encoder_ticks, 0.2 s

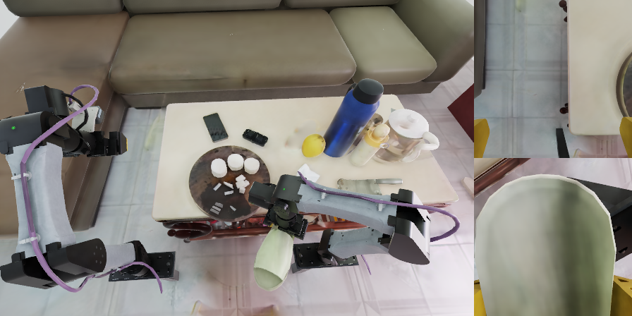R joints 61 75 53 -77 -2 90, 72 -167 553, -12 -14 -98, -48 -86 18, 72. L joints 14 78 99 -83 7 12, 280 357 764, 48 -1 -88, 0 -100 1, 93. Camera -107 -3 1290, 53 -3 -85, -6 -100 0
2741,2906,2646,1166,2028,3075,72,2204,2937,3172,1105,2128,2181,93

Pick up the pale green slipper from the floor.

2969,3040,2620,1363,2077,3161,31,2204,2937,3172,1105,2128,2181,93
